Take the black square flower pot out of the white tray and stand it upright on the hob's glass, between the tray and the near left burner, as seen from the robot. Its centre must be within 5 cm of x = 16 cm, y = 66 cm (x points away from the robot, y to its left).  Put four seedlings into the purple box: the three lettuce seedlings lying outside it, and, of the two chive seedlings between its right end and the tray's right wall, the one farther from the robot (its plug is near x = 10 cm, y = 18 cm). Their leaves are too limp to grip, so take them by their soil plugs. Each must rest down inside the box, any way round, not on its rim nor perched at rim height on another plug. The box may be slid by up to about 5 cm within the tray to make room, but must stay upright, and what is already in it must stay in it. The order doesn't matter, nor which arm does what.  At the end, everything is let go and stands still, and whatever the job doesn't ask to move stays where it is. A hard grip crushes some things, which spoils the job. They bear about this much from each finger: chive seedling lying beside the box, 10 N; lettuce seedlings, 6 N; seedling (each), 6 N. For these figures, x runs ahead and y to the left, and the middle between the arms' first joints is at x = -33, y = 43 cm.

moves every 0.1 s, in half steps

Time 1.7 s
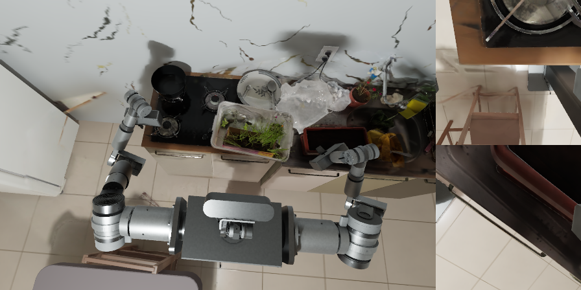C571 R623791336502596529582481554080e650781279 L414788374499600499599501490080e385766326

R490496505502504502500
R477492510506508504500 L502496502
R452484524511516507500 L502496502
R434476531515524511500e467498539
R413470541521530514500e454498546
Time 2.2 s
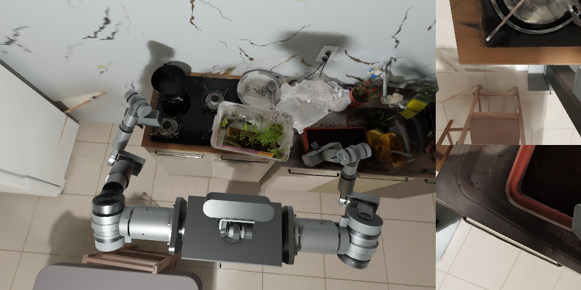C571 R613787343503593538592483535080e642782284 L414788374499600499599501490080e385766326

R408468548523532514500
R397474546523530514500
R393480545523530514500
R391486543521530514500
R391492541521530514500
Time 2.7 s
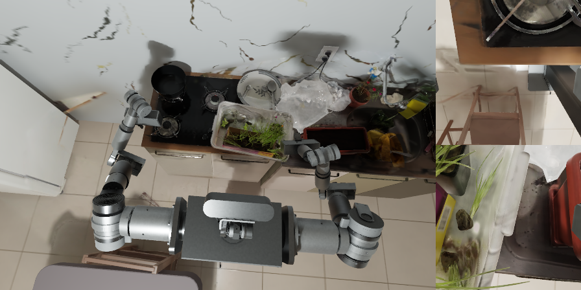C571 R588782356508582556600491498080e621785293 L414788374499600499599501490080e385766326

R400496534519524512500e421506510
R410498527515520511500e430502508
R437496519509514507500
R457498510504508506500
R480498504
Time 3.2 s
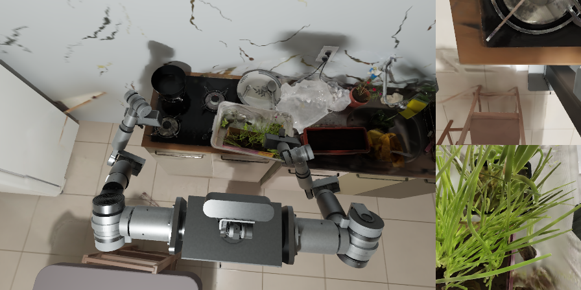C571 R573782363512577563598500481080e607785294 L414788374499600499599501490080e385766326

R494500496
R496498496
R496498498
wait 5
R500506504
R503514510
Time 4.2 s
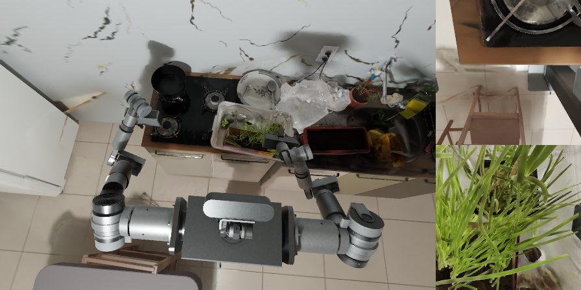C571 R572782363511576563598500482080e607786293 L414788374499600499599501490080e385766326

R506526520
R506538528
R509548531
R509552535
R511546531
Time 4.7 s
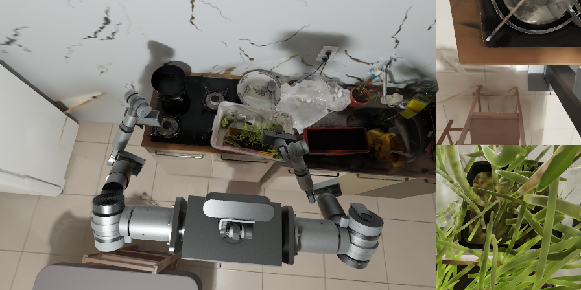C571 R573792372511576564598501482080e610788289 L414788374499600499599501490080e385766326

R510540527
R505528518
R505518510
R502508506500502500495
R502504502500502500495
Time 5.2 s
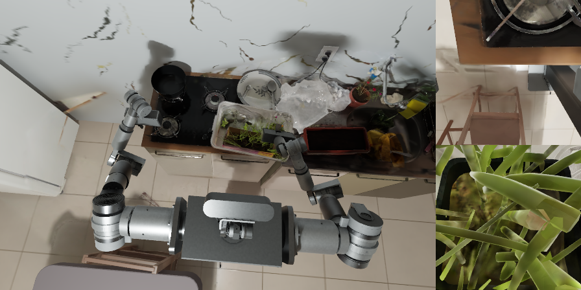C571 R574797376512577563598500481077e612789288 L414788374499600499599501490080e385766326

R500502500500500500492
R500500498500500498492
R500500500500500500492
R500500500500500500492
R502500498500500500492
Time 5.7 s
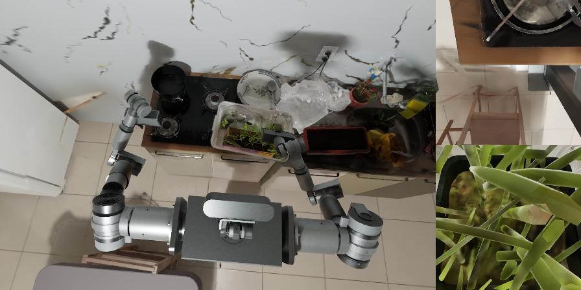C571 R574798376512576563598500482063e612789288 L414788374499600499599501490080e385766326

R498500500500500500492
R500500500500500500492
R500498500500500500492
R502500500500500500495
R498500500500498500506
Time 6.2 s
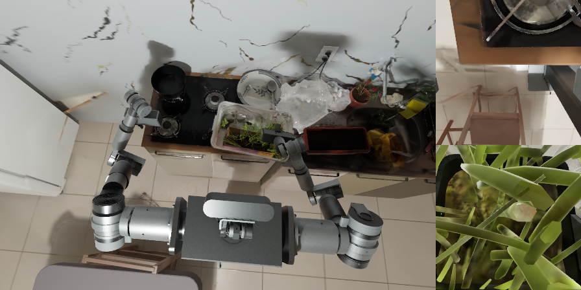C571 R574798376512576563598500482060e612789288 L414788374499600499599501490080e385766326

hold
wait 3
R500490500
R500480500
R500456502
R498438502
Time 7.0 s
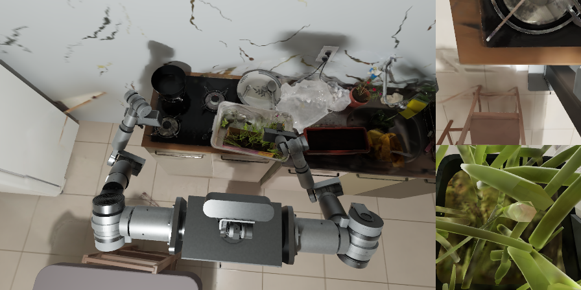C571 R575792375512577562598499482060e611787292 L414788374499600499599501490080e385766326

R489418513502492500500
R482408520502484502500
R464412529502468502500
R447420534502454500500
R428442530502440502500
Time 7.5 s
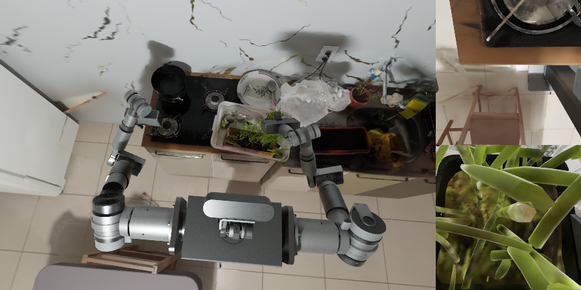C571 R563771380492577563599499514060e609776306 L414788374499600499599501490080e385766326

R412460525502430502500
R405484516500424500500
R397494510500420500500
R397500510498420500500
R392498509498418500500
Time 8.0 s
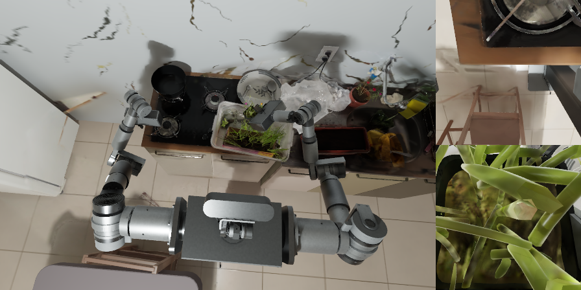C571 R536768384450577539561499579060e608769313 L414788374499600499599501490080e385766326

R390498505498430502500e445456537
R390498503498442502500e427452534
R381498494498460502500
R381498490500480500500
R380502484500492500500
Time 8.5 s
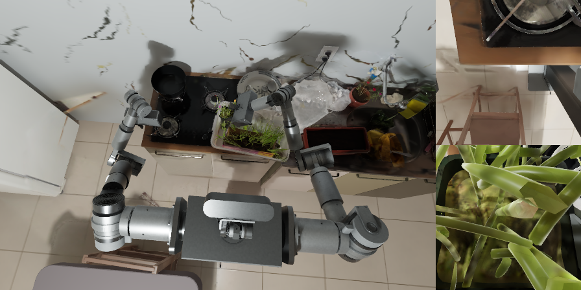C571 R506769384438577517526500597060e591758320 L414788374499600499599501490080e385766326

R380502480
R380502478500502500500
R380504480
R388516481500502500500
R394526482
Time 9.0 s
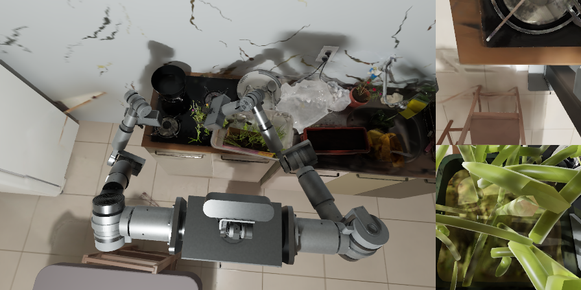C571 R476772381438576519529500596060e573754317 L414788374499600499599501490080e385766326

R413550485
R429568490500500500500
R455588494
R476600498
R490602497
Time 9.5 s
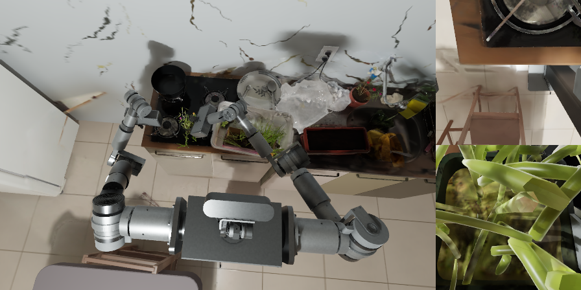C571 R462793380438576519530500596060e567755314 L414788374499600499599501490080e385766326

R500598498
R500580496
R502566496
R502544498
R500528498
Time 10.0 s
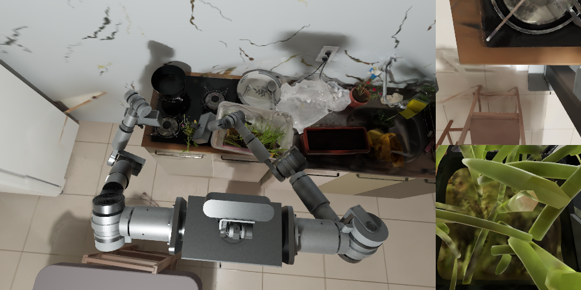C571 R462811379439577519530500595060e567760310 L414788374499600499599501490080e385766326

R500516500
R502508500
hold
hold
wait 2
R500502500500500500520
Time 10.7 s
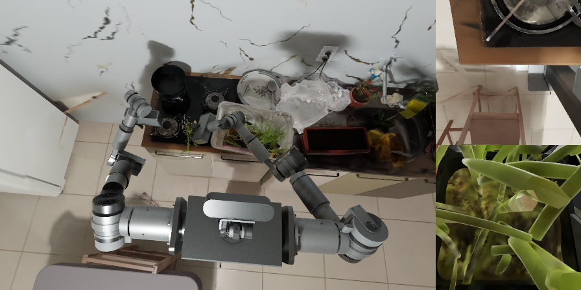C571 R462812379438577519530500596067e567760310 L414788374499600499599501490080e385766326

R500502500500500500520
R498500498500500500506
R500500500
hold
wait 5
R500490500
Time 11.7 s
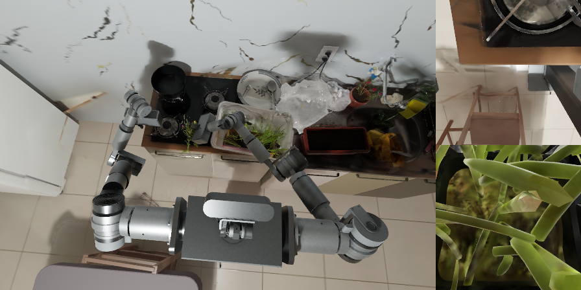C571 R462811379438576519529500596080e567760310 L414788374499600499599501490080e385766326

R500478500
R500454502
R500434502
R510414503
R523402506
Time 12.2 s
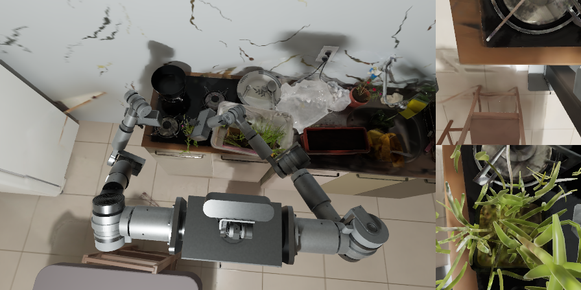C571 R463796378438577518529501596080e569756314 L414788374499600499599501490080e385766326

R545406514502500498491
R562410517502500496491
R584432521499498490485
R598454524497498484487
R613474529496498480484e534476525
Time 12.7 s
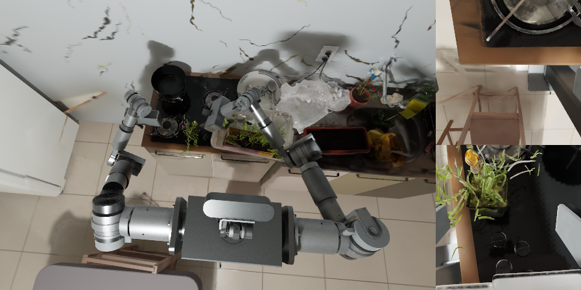C571 R484779382446583515527500596057e578749323 L414788374499600499599501490080e385766326

R621488530496496478486e534480521
R621494526494496478488
R623496526494496476491
R622500520494498480500
R616500515495500486500
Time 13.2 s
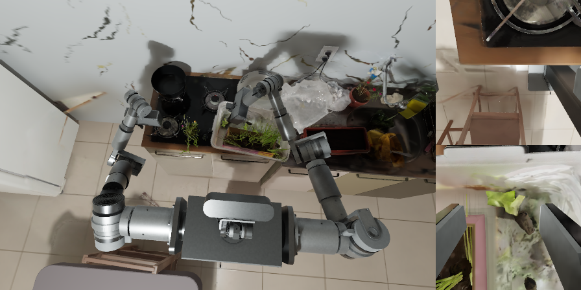C571 R516778387464593508523500597042e586746326 L414788374499600499599501490080e385766326

R617514511497504484500
R611524505499506482500
R590534501498508474500
R570536498497510468500e496506496
R540526497498506474500e477504494
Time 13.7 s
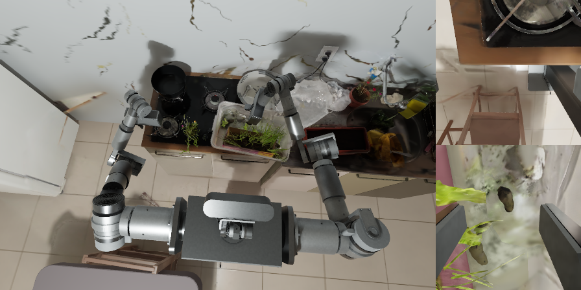C571 R542785389487599508529496596042e594748327 L414788374499600499599501490080e385766326

R514518495499504484500
R506510498499502492500
hold
hold
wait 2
R500508502498494498495
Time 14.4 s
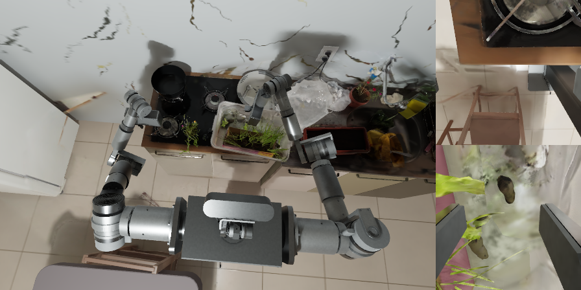C571 R543787388492599507529496596040e591748327 L414788374499600499599501490080e385766326

R498516504498488496495
R496532504495480492500
R496546506493472489500
R494558504493474491500
R492564501494478495500
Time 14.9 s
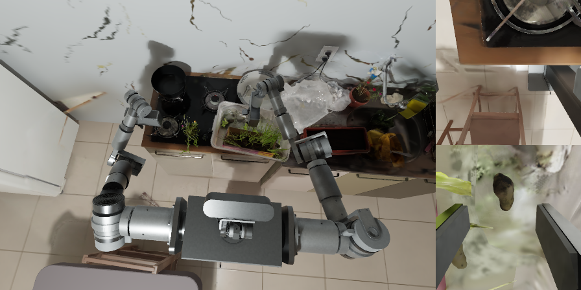C571 R542799390499600502508498600038e586747326 L414788374499600499599501490080e385766326

R498560500496488496500
R500552498
R500542498
R500534498
R500520498e487510489
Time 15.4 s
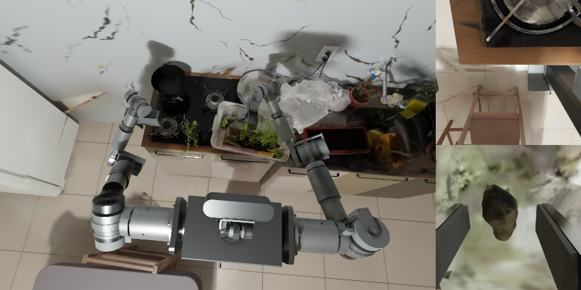C571 R543810390501600501504499600038e585749325 L414788374499600499599501490080e385766326

R500512498e487508491
R494506496
hold
hold
hold
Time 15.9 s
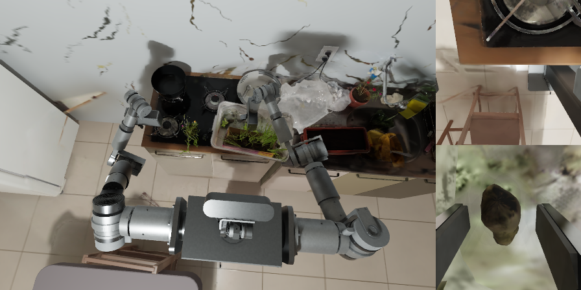C571 R542811390501600500504500600038e583750324 L414788374499600499599501490080e385766326

R500500498500500500481
R500498500500500500481
R500500500500500500494
hold
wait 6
R500500500500500500505
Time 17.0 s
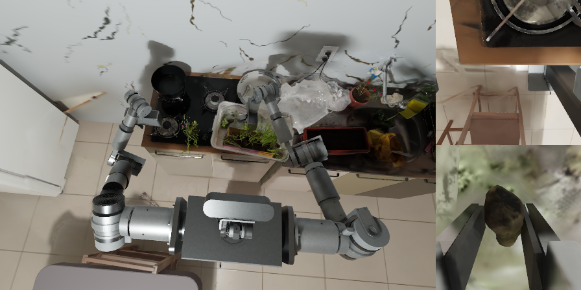C571 R542811390500600500504500600021e583750323 L414788374499600499599501490080e385766326

R500500500500500500505
hold
hold
hold
hold
R500500500500500500493
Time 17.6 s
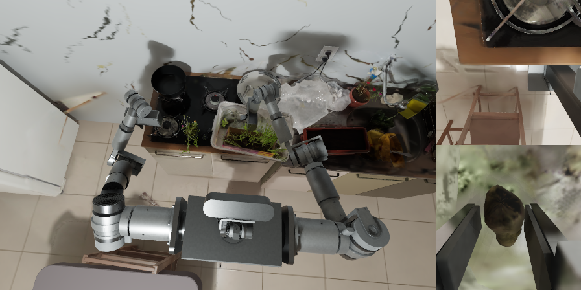C571 R542811390500600500504500600022e583750323 L414788374499600499599501490080e385766326

R500500500500500500493
hold
hold
hold
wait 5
R500500500500500500505
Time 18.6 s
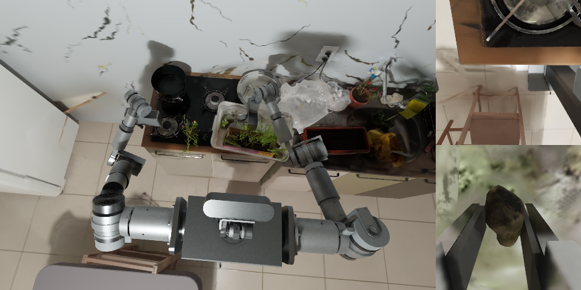C571 R542811390500600500504500600021e583750323 L414788374499600499599501490080e385766326

R500500500500500500505
hold
hold
hold
hold
R500500500500500500493
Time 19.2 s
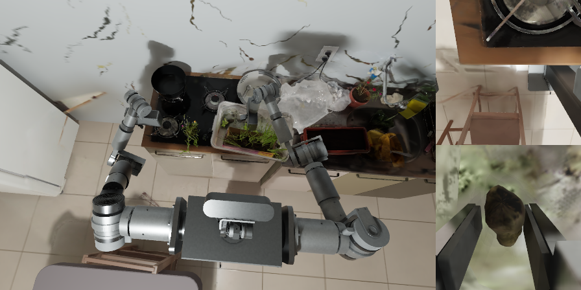C571 R542811390500600500504500600021e583750323 L414788374499600499599501490080e385766326

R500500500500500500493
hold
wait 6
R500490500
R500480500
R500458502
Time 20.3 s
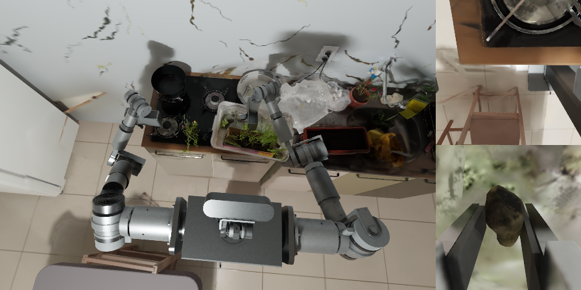C571 R542808389501600500504500600019e583749324 L414788374499600499599501490080e385766326

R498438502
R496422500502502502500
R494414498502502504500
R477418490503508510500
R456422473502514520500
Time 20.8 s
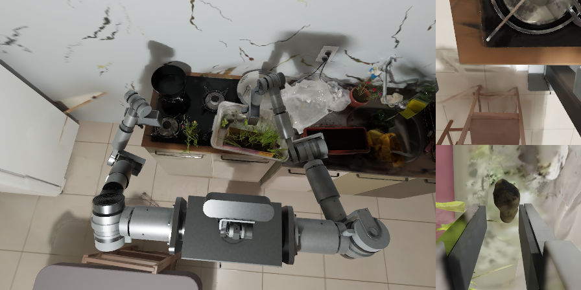C571 R539787387495600501510499600018e580744325 L414788374499600499599501490080e385766326

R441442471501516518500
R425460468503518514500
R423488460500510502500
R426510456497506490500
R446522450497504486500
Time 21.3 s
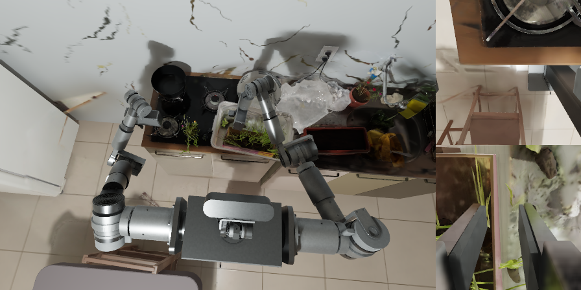C571 R521782378492600502522499598018e571744321 L414788374499600499599501490080e385766326

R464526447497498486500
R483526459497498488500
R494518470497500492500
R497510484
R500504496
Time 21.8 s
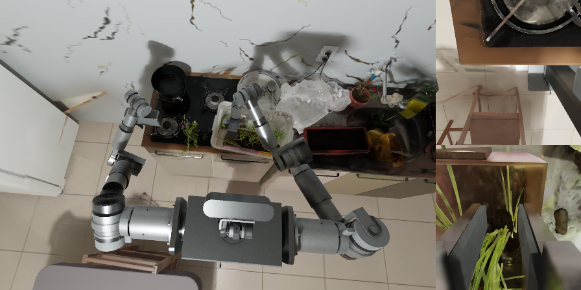C571 R518787370500600500522500598018e566747318 L414788374499600499599501490080e385766326

hold
hold
hold
R501496508502510502534
R503494516502520506534
R510490529505540508519
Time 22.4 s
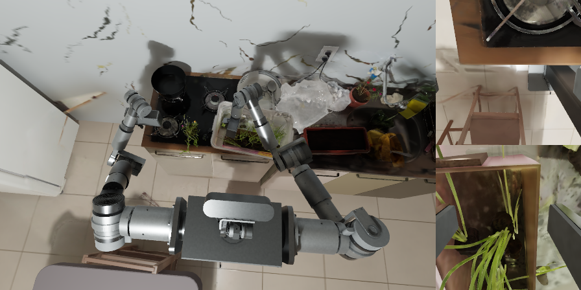C571 R518786372498600502534499594053e566747318 L414788374499600499599501490080e385766326

R515486541505560510505
R524490544503576510500
R532494546498586506500
R539504537494586502500
R545512530492586501500e515486515
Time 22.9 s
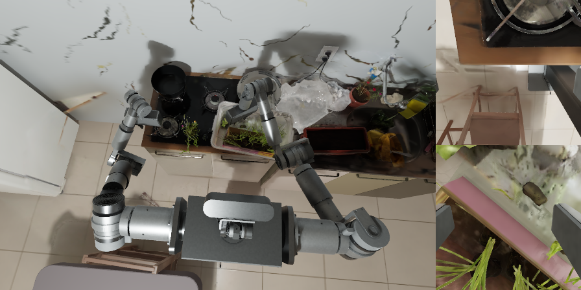C571 R527785383496600505591501542056e568745319 L414788374499600499599501490080e385766326

R540534521492574497500e517496511
R539548515492564495500
R526556504494542496500
R516562499496522498500
R508548497496512498500
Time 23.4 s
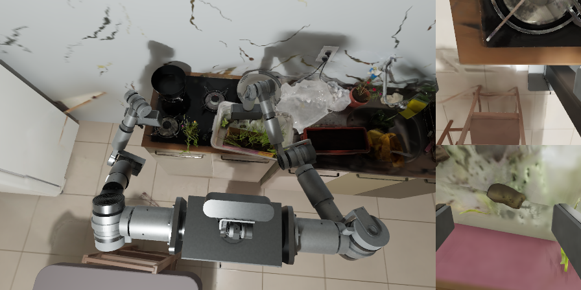C571 R534798385500600500600500499056e570747320 L414788374499600499599501490080e385766326

R502530498
R500512500
hold
hold
hold
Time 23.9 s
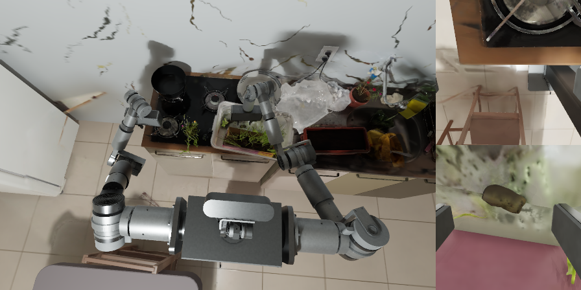C571 R534800385500600500600500499056e570747320 L414788374499600499599501490080e385766326

R500508500500506496491
R500514500499514492491
R498526500499522490500
R496534500499528486500
R498534500497522488500
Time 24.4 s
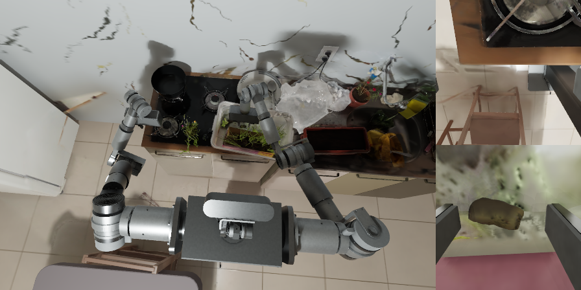C571 R535808386509600498597491479049e568744320 L414788374499600499599501490080e385766326

R498528500497516492500
R500518500500508494500
R500510498
R500506498
hold
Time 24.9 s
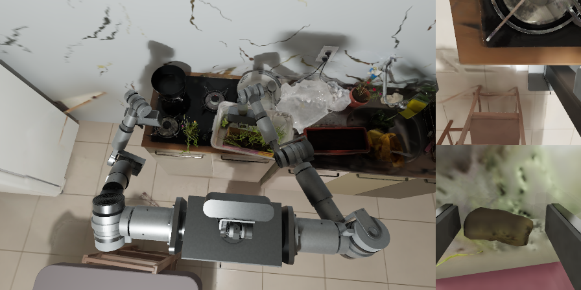C571 R535811386512599497596487474049e566741321 L414788374499600499599501490080e385766326

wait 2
R498500498
R496500498
R496500498500500500488
R498498498500500500488
hold
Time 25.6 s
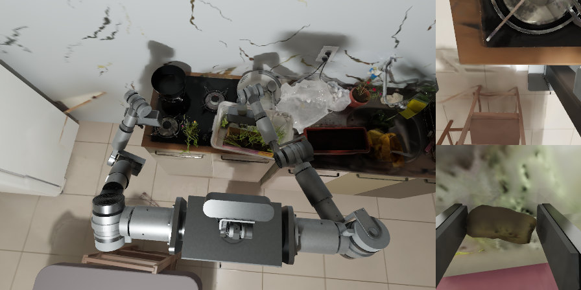C571 R534811386512599497596487474038e566741320 L414788374499600499599501490080e385766326

hold
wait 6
R500500500500500500505
R500500500500500500505
hold
hold
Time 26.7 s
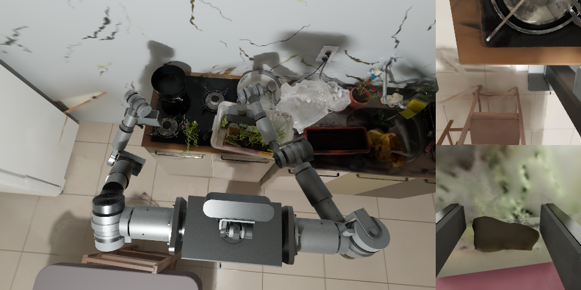C571 R534811386512599497596487474042e566741320 L414788374499600499599501490080e385766326

hold
hold
R500500500500500500492
R500500502500500500493
hold
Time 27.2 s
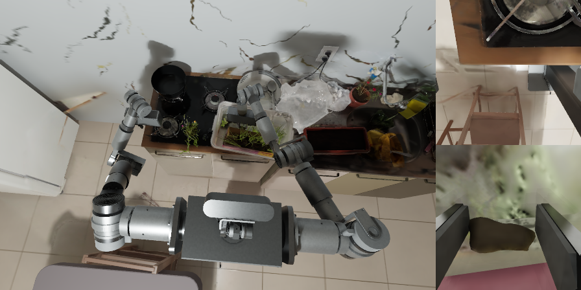C571 R534811386512599497596487474037e566741320 L414788374499600499599501490080e385766326

hold
hold
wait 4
R500500500500500500506
R500500500500500500506
hold
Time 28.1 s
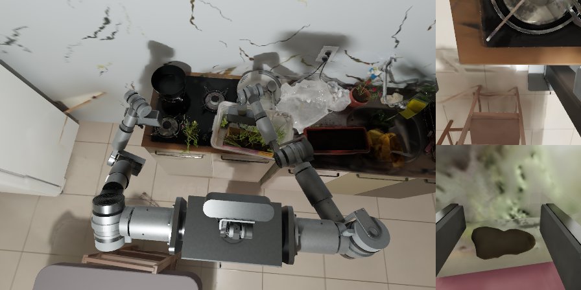C571 R534811386512599497596487474043e566741320 L414788374499600499599501490080e385766326

hold
hold
hold
R498502494
R497502488
R497502492
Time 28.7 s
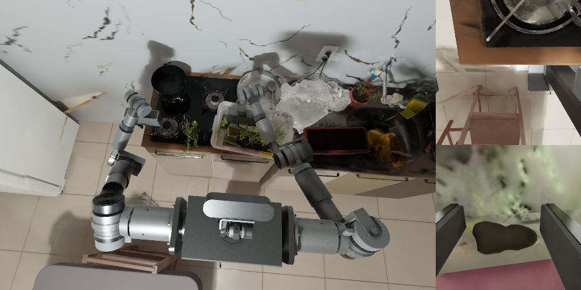C571 R534811385512599497596487474043e566743320 L414788374499600499599501490080e385766326

R498502496
hold
hold
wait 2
R502502494
R501502490
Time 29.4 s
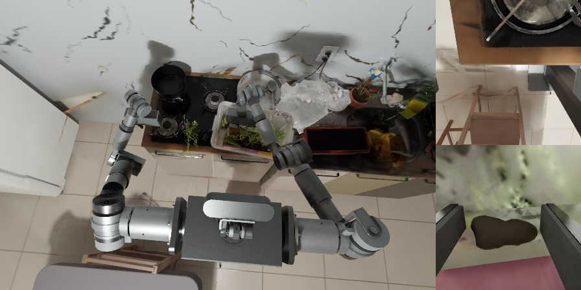C571 R534811384512599497596487474043e566744319 L414788374499600499599501490080e385766326

R501502492500500500492
R500502498500500502492
hold
hold
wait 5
R500492500
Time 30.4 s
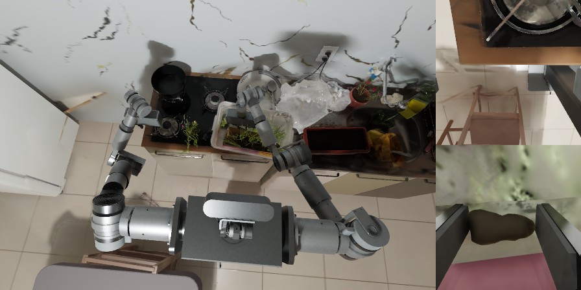C571 R533811383512599497596488474037e566746318 L414788374499600499599501490080e385766326

R498484500
R496464502502498504500
R494448504503496508500
R492434505505492514500
R493422507508488519500
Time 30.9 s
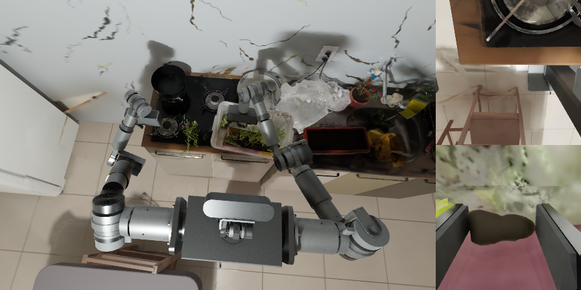C571 R531798383504600500598496480037e567746318 L414788374499600499599501490080e385766326

R489428507507474517500
R486440503509462515500
R476454498511448509500e519502511
R471466494510436503500e517496513
R477476492510428497500
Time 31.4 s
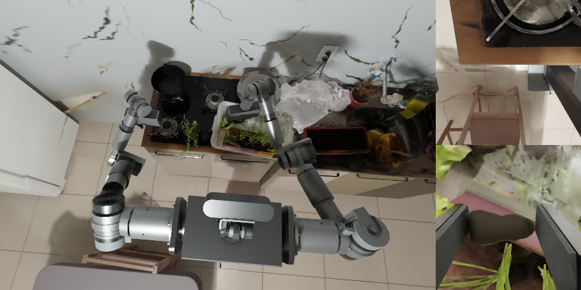C571 R525785382492600506595506530037e571747320 L414788374499600499599501490080e385766326

R475482488510426497500
R476490482506426496500
R480496478504426494500
R484502471501428492500
R487508465499430488500
